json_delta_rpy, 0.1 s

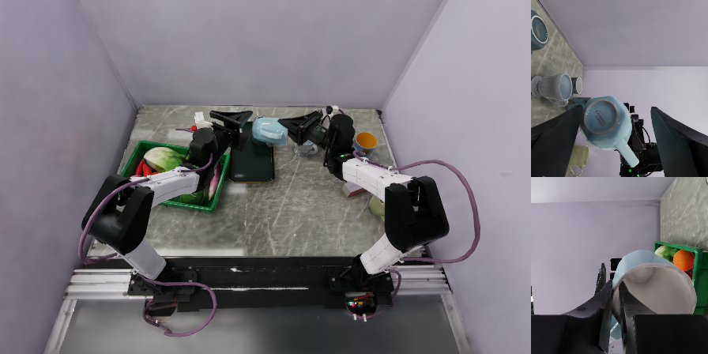R 425 -68 282, 72 69 -5, -3 -4 -100, 9. L 438 46 262, 89 -45 -2, 0 -3 100, 88. Camera -124 9 863, 51 -3 -86, -2 -100 2

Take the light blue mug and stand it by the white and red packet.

{"right": {"position": {"x": -0.4, "y": -6.9, "z": -6.4}, "rotation": {"roll": -3.7, "pitch": -0.6, "yaw": 1.6}, "grip": 0.00}, "left": {"position": {"x": 4.8, "y": -1.9, "z": -4.5}, "rotation": {"roll": 3.7, "pitch": -0.3, "yaw": -0.6}}}
